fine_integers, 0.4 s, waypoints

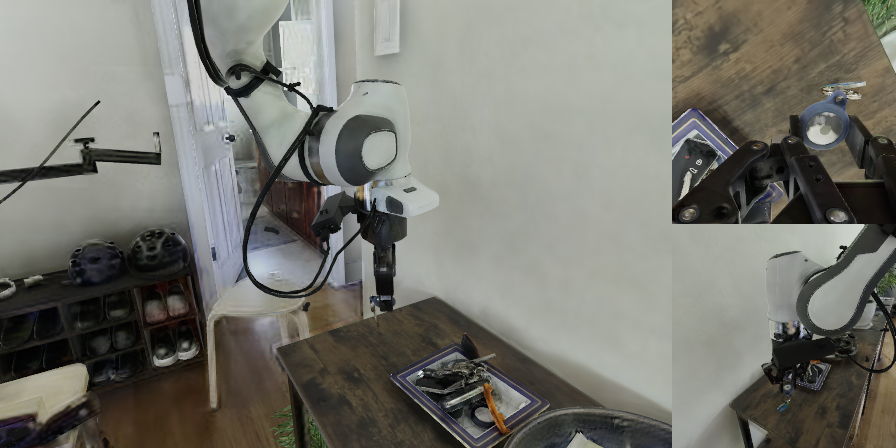R 611 139 91, 3 0 -100, 56 83 2, 37. Camera 291 -365 433, 40 86 -33, 90 -44 -5
61067,13934,9120,9086,29756,189,3673

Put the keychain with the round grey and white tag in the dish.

60487,3588,11991,11614,29157,68,0
